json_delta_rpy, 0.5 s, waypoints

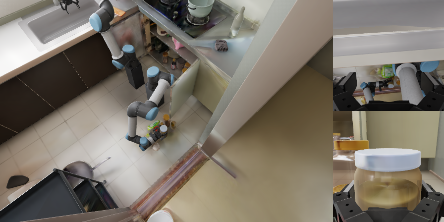R -197 -564 -265, 100 0 0, 0 -100 0, 77. L -247 527 496, 5 -46 -89, 100 -4 8, 85. Camera -623 -1073 1486, 30 33 -89, 75 -66 0

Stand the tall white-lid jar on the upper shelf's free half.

{"right": {"position": {"x": -15.5, "y": -13.3, "z": 224.2}, "rotation": {"roll": -2.3, "pitch": -1.7, "yaw": 8.3}, "grip": 0.43}, "left": {"position": {"x": 0.0, "y": -0.1, "z": 0.3}}}
